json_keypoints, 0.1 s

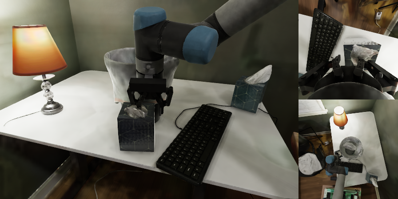R 568 45 135, 9 -19 -98, 91 42 0, 55. Camera 317 502 433, 44 -78 -44, -87 -49 0
{"arm": {"points": [557.8, 68.2, 252.6, 534.3, 29.5, 135.3, 602.7, 61.3, 135.3]}}

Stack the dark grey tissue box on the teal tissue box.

{"arm": {"points": [557.3, 65.1, 241.6, 536.0, 27.7, 124.2, 599.6, 57.2, 124.2]}}
